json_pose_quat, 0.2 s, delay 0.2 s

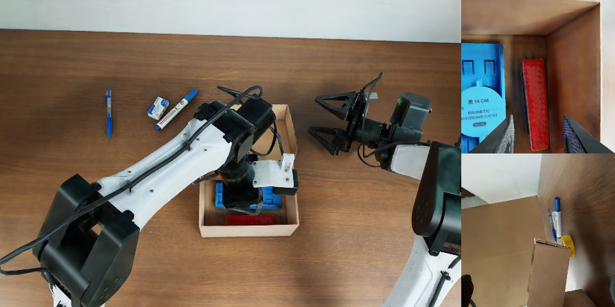R 473 -187 90, 40 91 -13, -21 -6 -98, 98. L 267 -47 101, -25 -34 -91, -96 -2 27, 34. Camera 58 6 811, 40 -1 -91, 3 -100 2
{"right": {"position": [0.473, -0.187, 0.090], "rotation": [0.653, -0.722, 0.216, -0.081], "gripper": 0.098}, "left": {"position": [0.267, -0.047, 0.101], "rotation": [0.212, 0.713, -0.668, 0.025], "gripper": 0.034}}

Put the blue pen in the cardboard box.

{"left": {"position": [0.277, 0.005, 0.160], "rotation": [0.146, 0.772, -0.613, 0.086]}}
